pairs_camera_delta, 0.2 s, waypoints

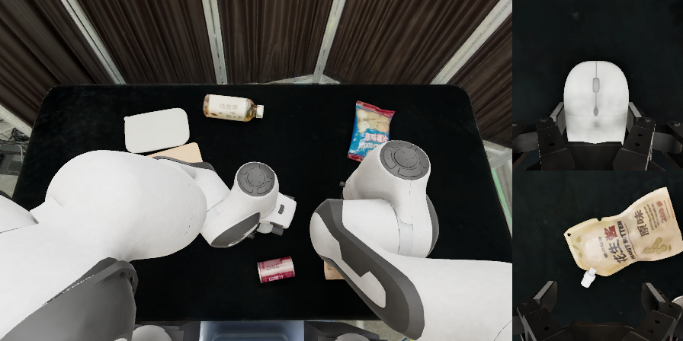R 214 105 742, 0 37 93, -35 87 -34, 85. L 2 135 851, 1 37 93, -35 87 -34, 57. Camera 857, 0 -37 -93

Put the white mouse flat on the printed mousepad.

L: position x=+0 y=+0 z=+0 grip=-40
